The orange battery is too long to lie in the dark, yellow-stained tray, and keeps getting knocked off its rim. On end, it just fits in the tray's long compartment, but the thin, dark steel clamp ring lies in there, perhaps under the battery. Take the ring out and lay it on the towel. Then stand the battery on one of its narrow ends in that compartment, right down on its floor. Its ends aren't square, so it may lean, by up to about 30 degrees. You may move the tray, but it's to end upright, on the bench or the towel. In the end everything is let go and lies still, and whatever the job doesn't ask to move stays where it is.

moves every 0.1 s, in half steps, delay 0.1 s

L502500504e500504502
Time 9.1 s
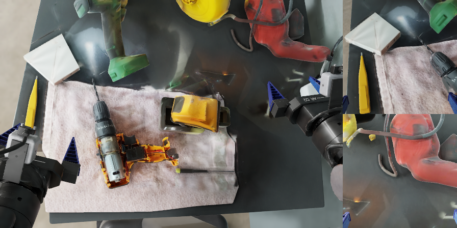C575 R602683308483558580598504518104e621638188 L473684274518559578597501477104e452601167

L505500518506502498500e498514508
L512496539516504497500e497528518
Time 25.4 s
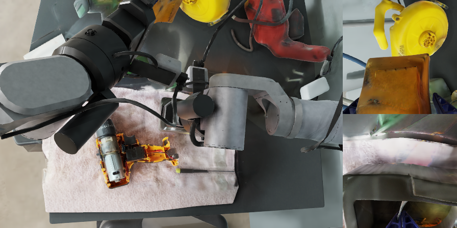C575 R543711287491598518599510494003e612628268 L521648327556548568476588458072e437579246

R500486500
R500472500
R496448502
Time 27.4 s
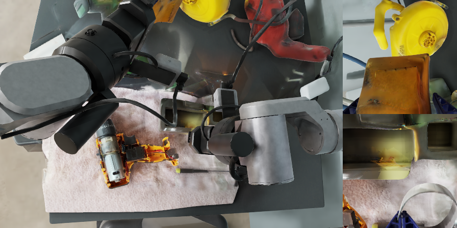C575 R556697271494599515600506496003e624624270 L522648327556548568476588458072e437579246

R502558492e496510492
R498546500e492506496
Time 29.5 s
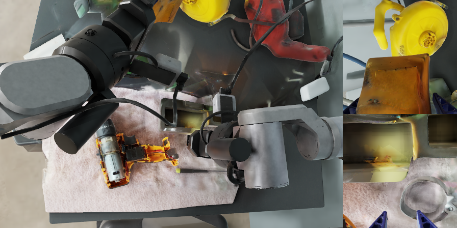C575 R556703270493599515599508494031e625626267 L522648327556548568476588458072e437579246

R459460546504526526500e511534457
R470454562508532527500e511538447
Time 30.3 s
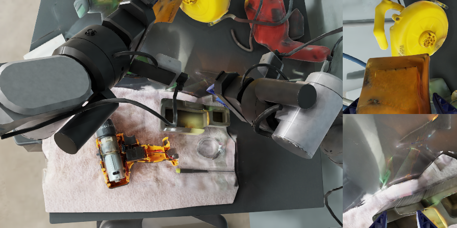C575 R562688300480590538574540446031e630640242 L522648327556548568476588458072e437579246

R632504538504546496500e510514434
R621504523502538494500e507508444
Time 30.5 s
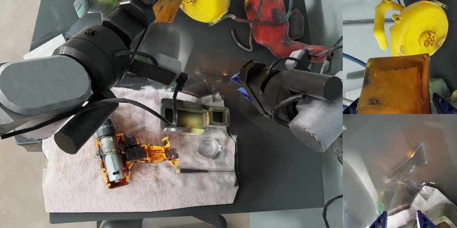C575 R576688306488589543563541434031e631642235 L522648327556548568476588458072e437579246

R596504510500528496500e504506458
R558502503502516496500e504502474
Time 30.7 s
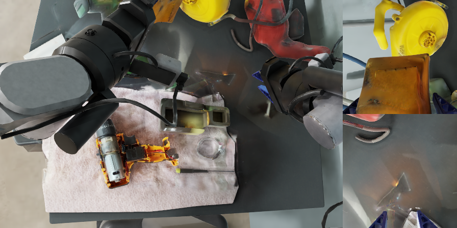C575 R587688308495589545556540427031e632643230 L522648327556548568476588458072e437579246

R522502499500506498500e501500490
hold
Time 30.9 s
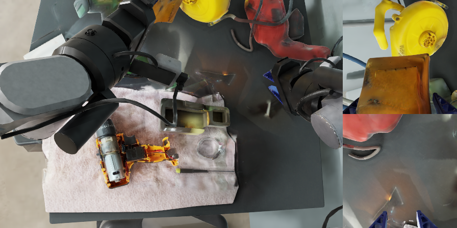C575 R592689308498589546553540425031e632643228 L522648327556548568476588458072e437579246

hold
hold
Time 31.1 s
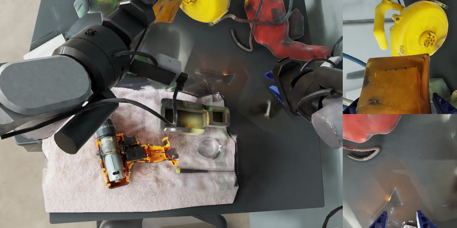C575 R592689308498589545552539425031e632643228 L522648327556548568476588458072e437579246

hold
L506502500e502506504
L522510501502500502490e511514519
L542522500500502506490e522524537
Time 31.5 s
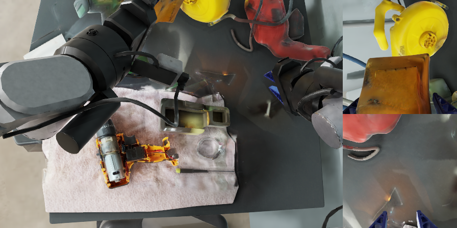C575 R592689308498589545552539424031e632643228 L523648327555548568475588459072e438580247

L563534492497504512490e535530554
L577546483497506520490e550534567
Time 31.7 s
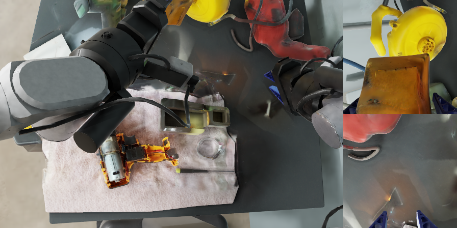C575 R592689308498589545552539424031e632643228 L528651327554550568472587458072e441583252

L588560465496514530490e568534574
L589572445494520538490e582532577
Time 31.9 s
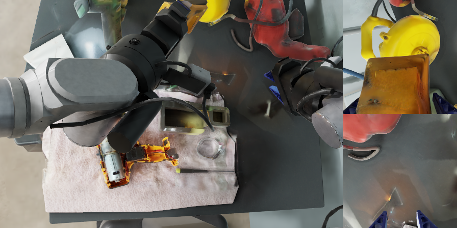C575 R592689308498589545552539424031e632643228 L534655326552554566466584458072e445586257

L578578426493526548490e594526574
L561580409493534558490e604520568
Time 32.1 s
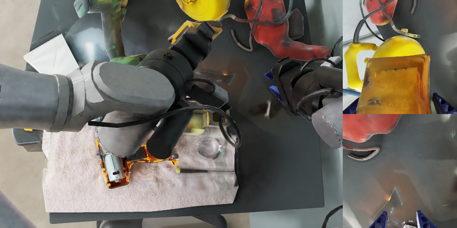C575 R592689308498589545552539424031e632643228 L545665318547565560447575460072e456590268

L542574400494540564490e611512559
L520564401498544566490e613508549
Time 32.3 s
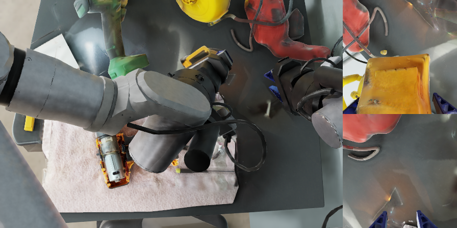C575 R592689308498589545552539424031e632643228 L551674308538577552426559467072e467592275

L497552410500546566490e608504534
L481538423502544562490e597500524
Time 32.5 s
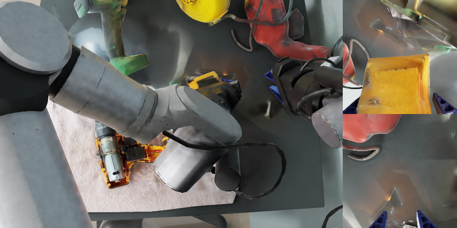C575 R592689308498589545552539424031e632643228 L552680297525585546409537481072e479593279

L475524442503538554490e581498515
L476514461504530540490e562498508
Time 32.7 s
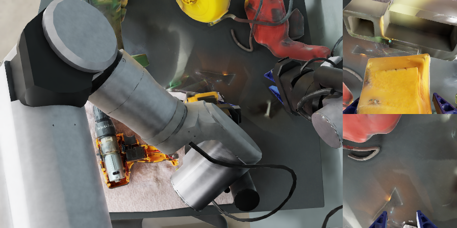C575 R592689308498589545552539424031e632643228 L550684289513589543401516496072e489593281

L483506481503516522490e534498502
L488502493501506510490e512500501
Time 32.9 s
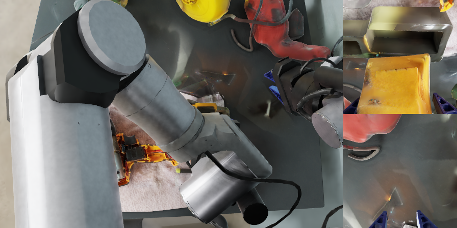C575 R592689308498589545552539424031e632643228 L548685286506590543400504505072e494593282

hold
hold
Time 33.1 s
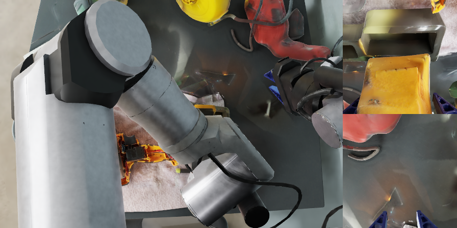C575 R592689308498589545552539424031e632643228 L548685285504590544400502507072e495592282

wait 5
L502510500
L506520502502500500490
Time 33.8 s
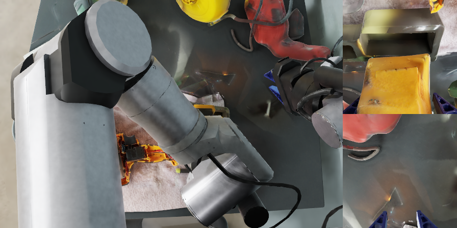C575 R592689308498589545552539424031e632643228 L547685285504590544400501507072e495593282

L504522502504500500490
L500520500
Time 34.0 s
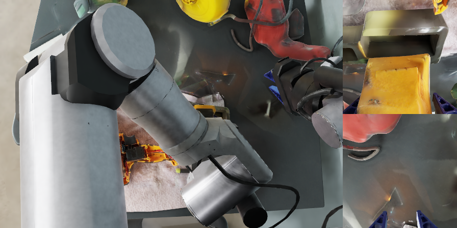C575 R592689308498589545552539424031e632643228 L548687285505589545400501508072e497594282

L498520500
L500520500
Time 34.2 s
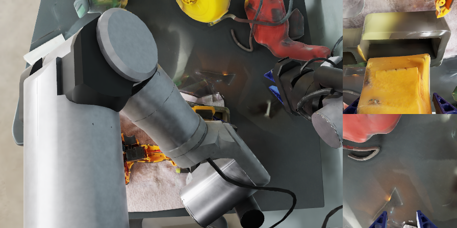C575 R592689308498589545552539424031e632643228 L548689286504589546400501508072e497596281

L500518500e492524494
L498516500502500500490e490524493
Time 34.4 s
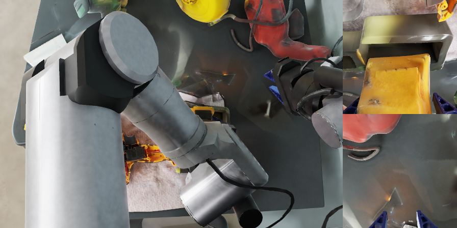C575 R592689308498589545552539424031e632643228 L548691285504589546400501508072e497597281

L498514502
L498510502
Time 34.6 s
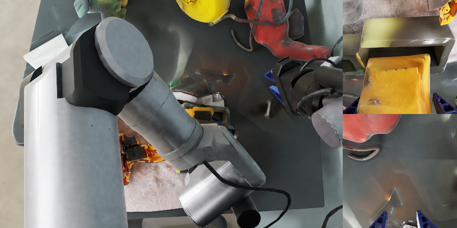C575 R592689308498589545552539424031e632643228 L548692286505588547400501508072e497600280

L500508500
L500510500
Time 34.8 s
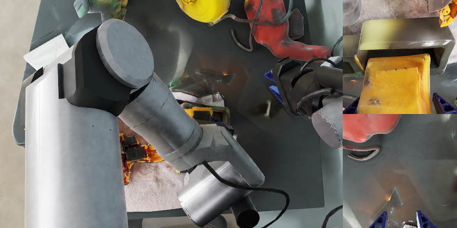C575 R592689308498589545552539424031e632643228 L548693286504588547400500508072e497600280

L500512500
L498512500
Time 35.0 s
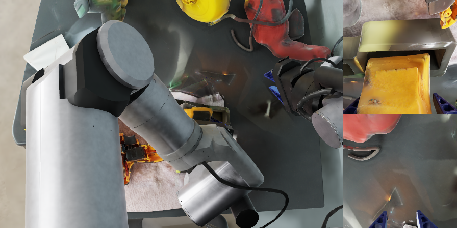C575 R592689308498589545552539424031e632643228 L548694286504588547400500508072e497601280

L500512500e490516493
L500512500e490518493
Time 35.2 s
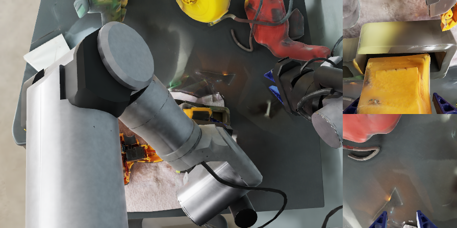C575 R592689308498589545552539424031e632643228 L548695286504588547400500509072e497602280

L498508502
L498506504
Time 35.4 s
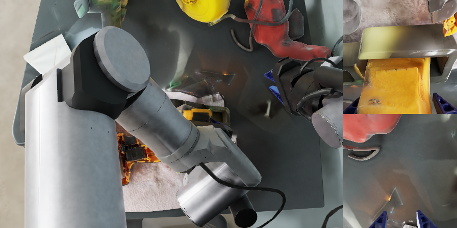C575 R592689308498589545552539424031e632643228 L549696286505588547400501509072e496603279

L498510504
L498512502
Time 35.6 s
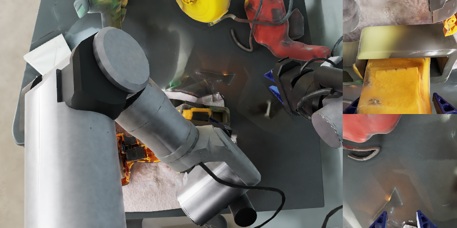C575 R592689308498589545552539424031e632643228 L548696286504588547400501508072e496604279

L498512500
L500506498
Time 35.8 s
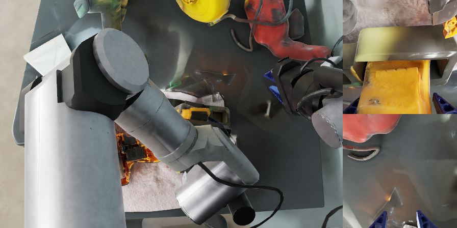C575 R592689308498589545552539424031e632643228 L548697286504588547400500508072e496604279

hold
hold
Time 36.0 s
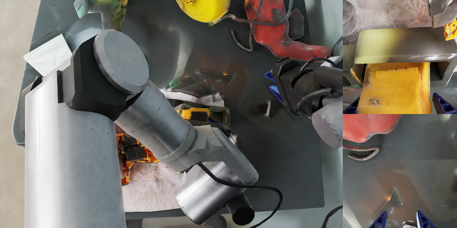C575 R592689308498589545552539424031e632643228 L548698286504588547400500508072e496604279

hold
L500502500500498500527
L500502500500498500527
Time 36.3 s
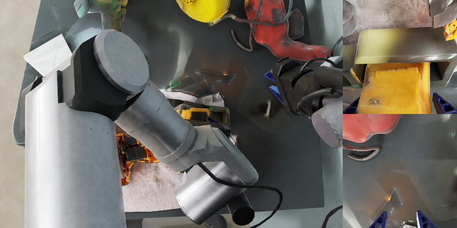C575 R592689308498589545552539424031e632643228 L548698286504588547400500508074e496605279

L500502500500500500522
L500502500500500500505
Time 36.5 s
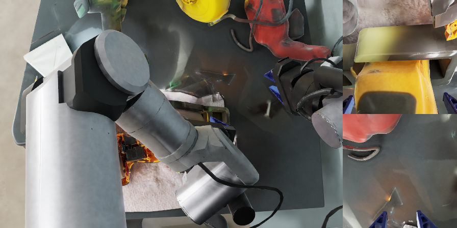C575 R592689308498589545552539424031e632643228 L548698286504588547400501508095e496605279

L498502498
hold
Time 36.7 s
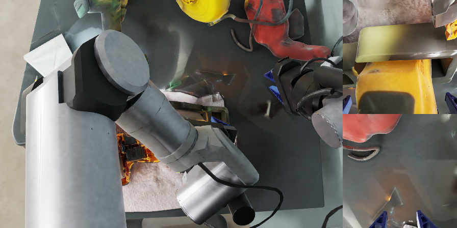C575 R592689308498589545552539424031e632643228 L548698286504588547400501508098e496605279

hold
L500488500498500500500
L500476498496500500500
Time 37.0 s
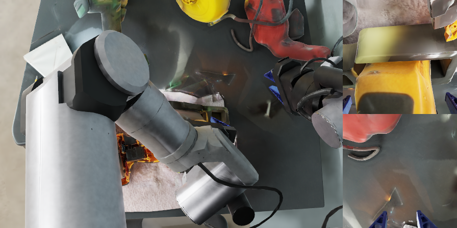C575 R592689308498589545552539424031e632643228 L548698286504588547400500508098e496604279

L502470504
L502470504496500498500
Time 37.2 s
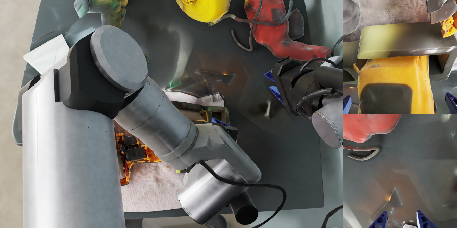C575 R592689308498589545552539424031e632643228 L548695286504589545400501508098e495603279

L500470502
L502468504498500500500
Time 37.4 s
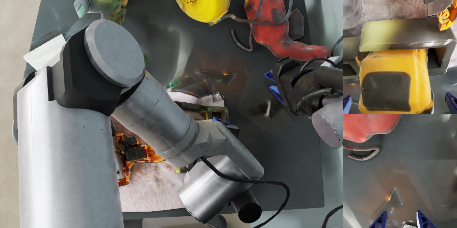C575 R592689308498589545552539424031e632643228 L548693286505590544400501508098e494601280

L500468500496500500500e501462510
L502466504e501458510
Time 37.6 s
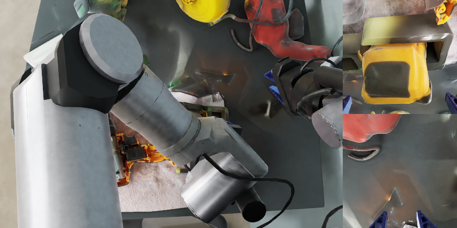C575 R592689308498589545552539424031e632643228 L548690285504591542400501508098e494598281

L502472504498500500500
L502472502496500500500
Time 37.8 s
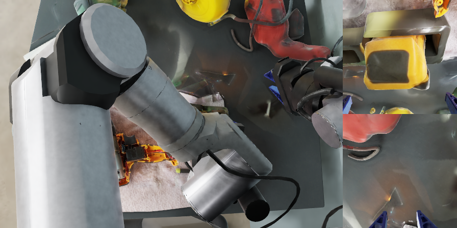C575 R592689308498589545552539424031e632643228 L548687285504591541400501507098e494594282

L502470504
L502470502498500498500
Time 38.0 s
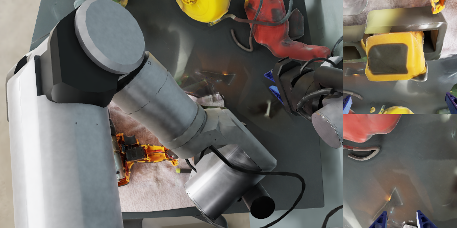C575 R592689308498589545552539424031e632643228 L548684285504592540400501507098e494592282

L500482502e502470504
L502492504e506478504
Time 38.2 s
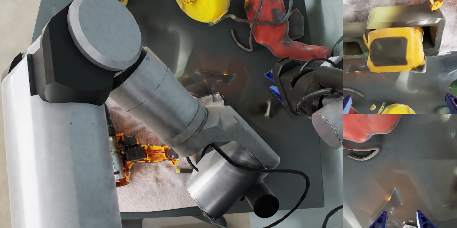C575 R592689308498589545552539424031e632643228 L548682285505592539400502507098e493590283

hold
hold
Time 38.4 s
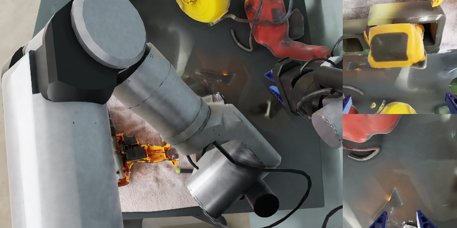C575 R592689308498589545552539424031e632643228 L548681286505592539400502507098e494588283

hold
hold
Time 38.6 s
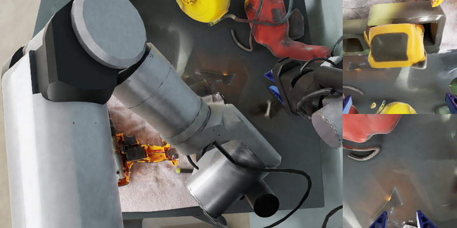C575 R592689308498589545552539424031e632643228 L548681286505592539400502507098e494588283

hold
hold
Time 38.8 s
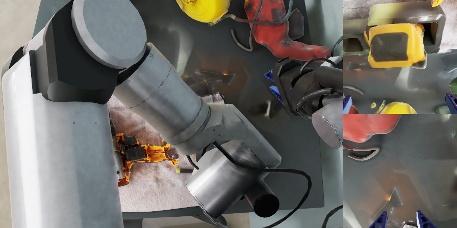C575 R592689308498589545552539424031e632643228 L548681286505592539400502507098e494587283

hold
hold
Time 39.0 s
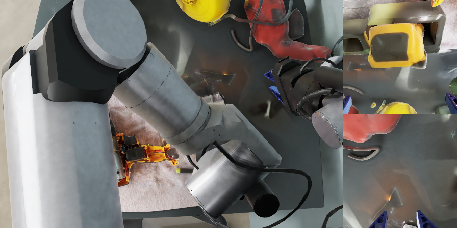C575 R592689308498589545552539424031e632643228 L548681286505592539400502507098e494587283

hold
hold
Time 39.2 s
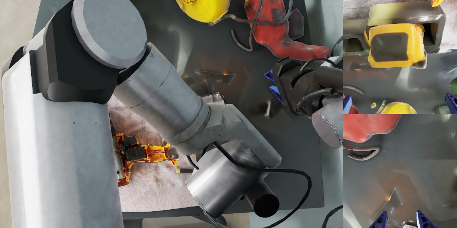C575 R592689308498589545552539424031e632643228 L548681286505592539400502507098e494587283

hold
hold
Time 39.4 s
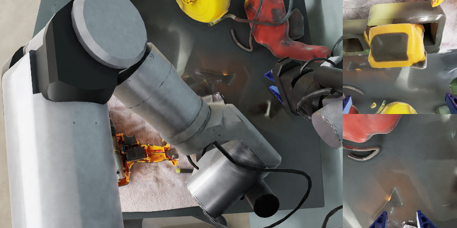C575 R592689308498589545552539424031e632643228 L548681286505592539400502507098e494587283

hold
hold
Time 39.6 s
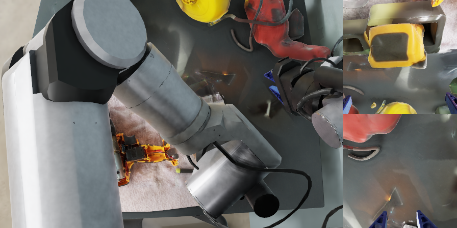C575 R592689308498589545552539424031e632643228 L548681286505592539400502507098e494587283

done
